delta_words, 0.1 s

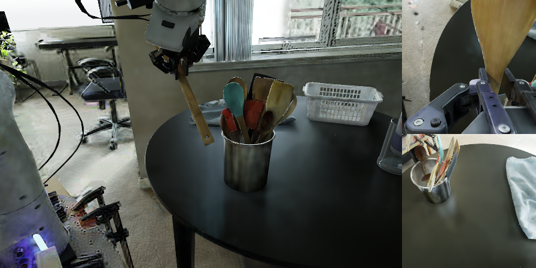R -54 163 645, -10 77 63, 89 -21 39, 22. Camera 497, -2 45 89, 100 3 0

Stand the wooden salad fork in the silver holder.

R right 42 up 27 near 8 tipaway 4 cw 4 tipleft 4 close 21
